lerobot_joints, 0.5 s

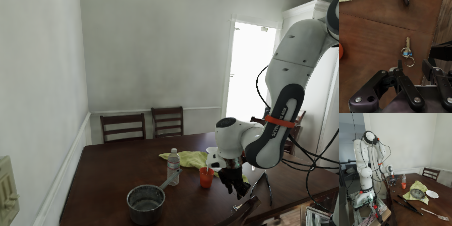R joints -1 1 -9 -162 -41 154 -44, 326 -88 84, -10 -29 -95, -96 29 1, 37. Camera 167 573 556, 61 -77 -21, -78 -63 3
{"j1.pos": -1.4, "j2.pos": 0.9, "j3.pos": -8.7, "j4.pos": -161.5, "j5.pos": -40.7, "j6.pos": 154.3, "j7.pos": -44.2, "grip.pos": 44}

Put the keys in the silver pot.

{"j1.pos": -2.3, "j2.pos": 8.4, "j3.pos": -11.0, "j4.pos": -160.1, "j5.pos": -51.3, "j6.pos": 160.3, "j7.pos": -36.3, "grip.pos": 44}
